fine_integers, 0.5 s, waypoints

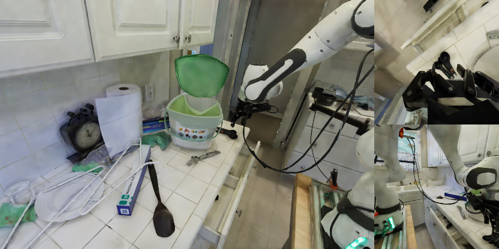R 475 -355 93, 8 -9 -99, 60 80 -2, 67. Camera 313 559 586, 40 -77 -50, -86 -50 7
47488,-35542,9314,9588,28801,-881,6663

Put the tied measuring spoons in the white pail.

47121,-34831,2510,9808,31056,617,6586
